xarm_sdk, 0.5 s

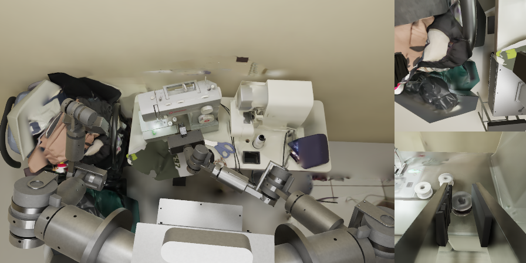R 511 134 137, 82 29 -50, 33 -94 0, 18. L 414 518 206, 1 -2 -100, -5 -100 2, 96. Camera 3 23 1458, 34 2 -94, 8 -100 1
right.set_servo_cartesian([511.0, 134.4, 136.8, 179.8, -59.7, 19.5])
right.set_gripper_position(156)
left.set_servo_cartesian([414.5, 518.0, 206.2, 178.8, -0.8, -2.9])
left.set_gripper_position(848)

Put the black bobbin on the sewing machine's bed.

right.set_servo_cartesian([531.7, 142.2, 123.7, 179.9, -59.6, 19.4])
right.set_gripper_position(127)
